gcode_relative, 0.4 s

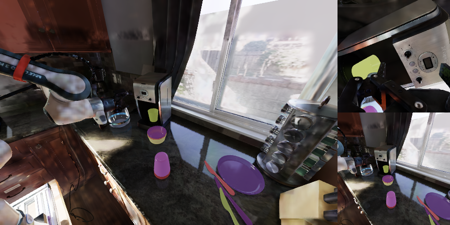R 543 169 250, 99 7 -13, 14 -41 90, 88. Camera 218 -415 504, 67 57 -48, 65 -76 0

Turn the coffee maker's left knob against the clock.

G91 G1 X0.0 Y0.2 Z-0.3 A0.0 B0.0 C0.0 S88.0
